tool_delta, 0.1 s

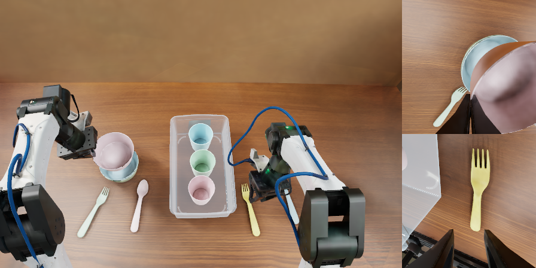R 179 855 256, -26 91 -31, 93 32 18, 34. L -293 804 367, 20 98 5, 96 -20 20, 3. Camera 933, 2 88 48, 100 -2 0

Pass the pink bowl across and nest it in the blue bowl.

R504502532500498500496 L495492534500497499497
